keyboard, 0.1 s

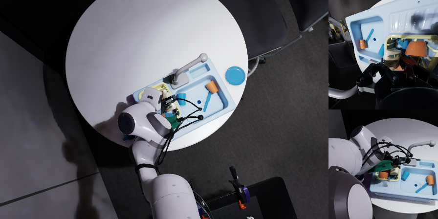R 17 1027 210, 39 84 37, -79 51 -33, 60. Camera 1145, 0 99 17, 100 0 0

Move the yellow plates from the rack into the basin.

> d13 k1 j3 x24
